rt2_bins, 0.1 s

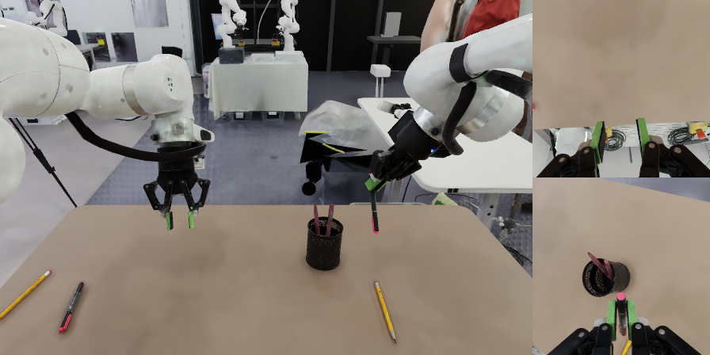R 608 -244 207, 24 47 -85, 42 -84 -34, 10. L 539 177 150, -44 -6 -90, 11 -99 2, 35. Camera -108 -11 593, 89 1 -46, 1 -100 -1

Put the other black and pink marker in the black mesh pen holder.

0 129 134 130 132 119 135 255 126 139 125 129 131 129 147
